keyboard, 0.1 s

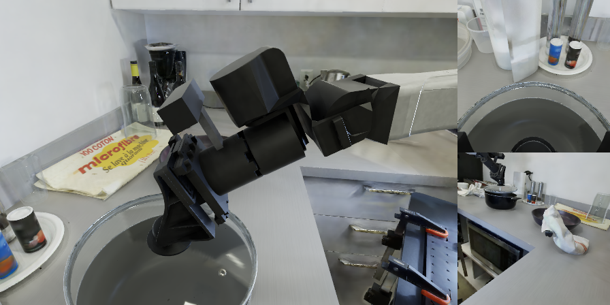R -73 231 237, -87 50 -2, -2 0 100, 42. Camera 419, 1 45 89, 100 -2 0

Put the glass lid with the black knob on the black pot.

> f1 s1 x42
